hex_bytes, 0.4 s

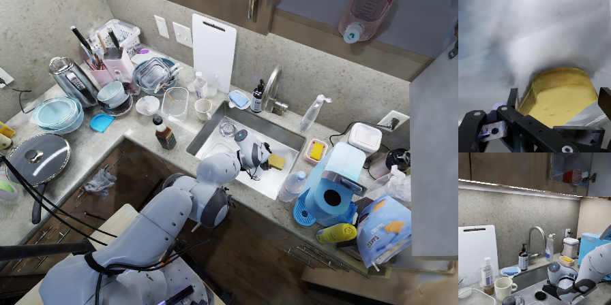R 244 1110 513, 54 84 2, 11 -10 99, 88. Camera 971, 1 89 45, 100 -1 0

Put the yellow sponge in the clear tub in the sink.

7FD7FE80E8107F380700D
